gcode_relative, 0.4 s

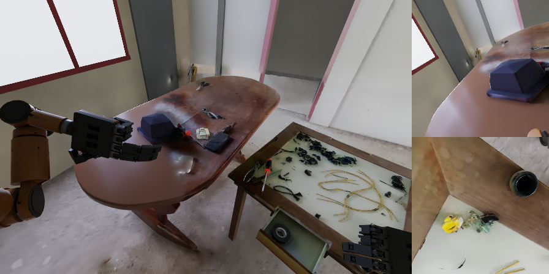R 306 -508 74, 21 0 -98, -79 -58 -17, 58, tips -95 -73 150, -109 -132 154, -85 -150 151, -37 -90 42, -19 -109 35. L 630 314 305, 85 0 -53, 16 -95 27, 151, tips -94 46 167, -183 208 115, -160 232 110, -37 91 42, -19 109 35. Base. Camera 91 -2 740, 80 0 -60, 2 -100 1

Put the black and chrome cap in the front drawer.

T1 G91 G1 X-8.0 Y-12.5 Z1.8 A-1.0 B1.0 C-2.2 S57.3
M100 (base) 0.0 0.0 -0.1
